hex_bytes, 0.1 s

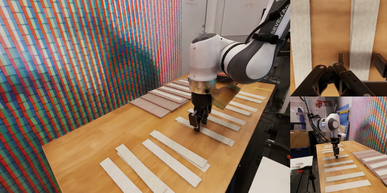R 197 378 473, 7 100 4, -73 8 -68, 50. Camera 396, -4 43 90, 100 9 0

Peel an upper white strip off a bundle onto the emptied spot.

7FC7FD806800800800686
